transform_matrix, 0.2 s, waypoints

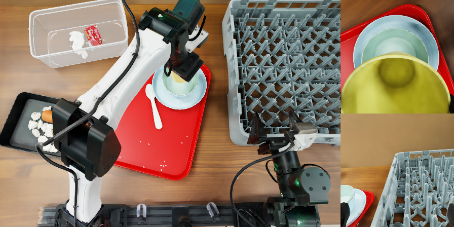R 244 -239 193, 100 8 -5, 8 -99 -11, 94. L 405 -7 169, 22 -17 -96, -63 -77 -1, 76. Camera 61 27 789, 31 0 -95, -1 -100 0
right matrix: 0.055 0.077 0.995 0.244 -0.106 -0.991 0.083 -0.239 0.993 -0.110 -0.047 0.193; gripper: 0.094
left matrix: 0.742 -0.632 0.222 0.405 -0.610 -0.775 -0.165 -0.007 0.277 -0.013 -0.961 0.169; gripper: 0.076

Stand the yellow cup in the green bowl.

right matrix: 0.054 0.077 0.996 0.244 -0.106 -0.991 0.083 -0.239 0.993 -0.110 -0.045 0.194; gripper: 0.095
left matrix: 0.742 -0.640 0.200 0.414 -0.619 -0.768 -0.162 -0.009 0.257 -0.004 -0.966 0.151; gripper: 0.067
